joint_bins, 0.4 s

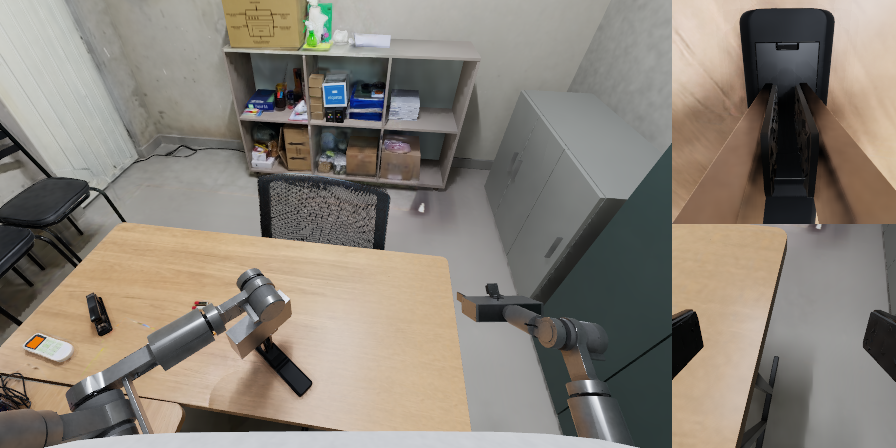R joints 110 -77 -87 -79 18 52 -9, 607 -415 108, 74 2 -68, 2 -100 -1, 94. L joints -113 -95 143 -72 -12 91 -99, 492 193 35, 3 4 -100, 74 -67 0, 8. Torso joints 371. Base. Camera 61 1 901, 74 0 -68, 0 -100 0

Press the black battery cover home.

128 128 128 128 128 128 128 255 129 128 128 125 129 130 128 32 128 128 128 128
